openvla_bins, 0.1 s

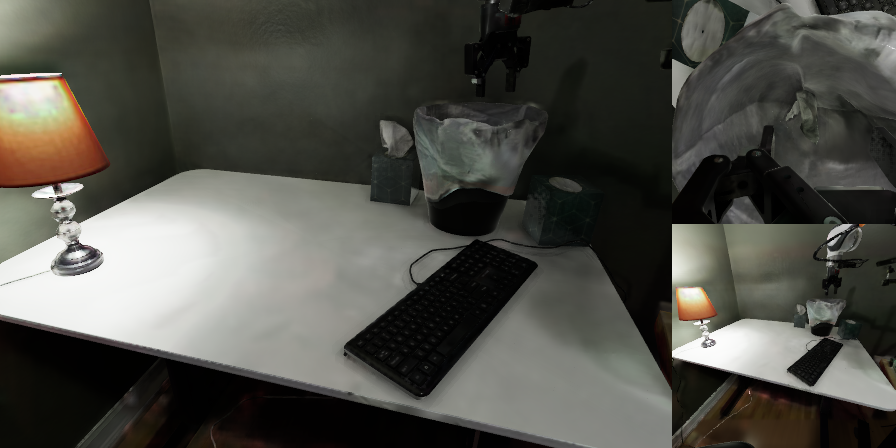R 328 -271 856, 10 91 41, -93 23 -29, 73. Camera 451, 0 -90 -43

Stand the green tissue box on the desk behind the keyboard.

129 133 118 129 129 128 209
